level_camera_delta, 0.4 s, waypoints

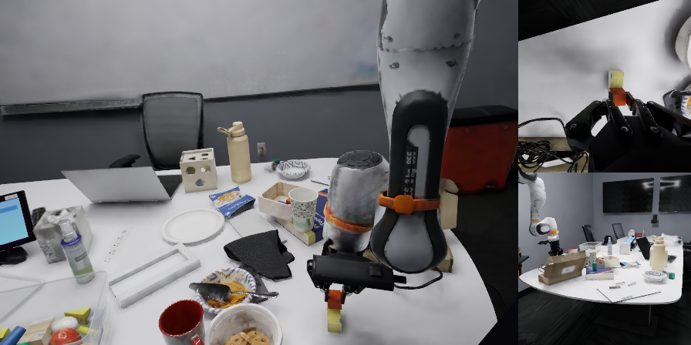R 124 546 520, -8 99 10, -98 -9 17, 31. Camera 607, -3 41 91, 100 8 0

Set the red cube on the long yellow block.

R500499500500500500469
